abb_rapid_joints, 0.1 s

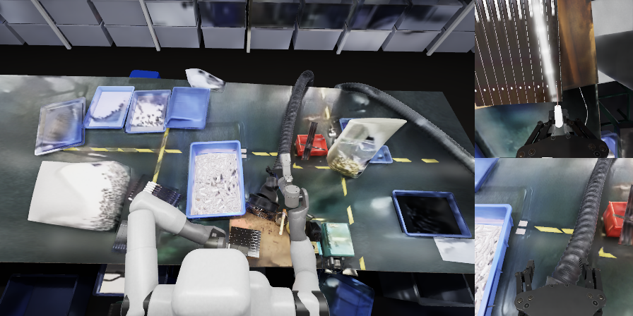R joints 14 17 -5 -104 23 62 -5, 572 -229 220, 81 11 -58, 14 -99 0, 72. L joints -84 15 130 -117 -86 49 19, 187 34 29, -1 -10 -100, -99 13 0, 12. Camera 79 -34 1234, 47 0 -88, 2 -100 0
T_ROB_R: MoveAbsJ [13.6,16.8,-5.4,-104.4,22.6,61.7,-4.7], vmax, fine, tool0;
T_ROB_R: g_MoveTo 72.4;
T_ROB_L: MoveAbsJ [-84.1,15.2,130.4,-116.7,-85.9,48.7,19.1], vmax, fine, tool0;
T_ROB_L: g_MoveTo 11.7;

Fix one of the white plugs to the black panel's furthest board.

T_ROB_L: MoveAbsJ [-83.5,15.0,130.7,-116.1,-85.3,48.4,18.9], vmax, fine, tool0;
T_ROB_L: g_MoveTo 21.1;
